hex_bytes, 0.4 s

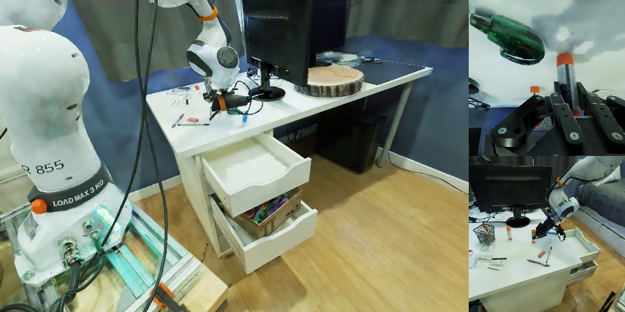R -112 377 992, -23 67 71, -95 0 -31, 27. Camera 432, -5 57 82, 100 9 0

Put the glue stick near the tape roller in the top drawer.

78D80078F7F6804801FF4
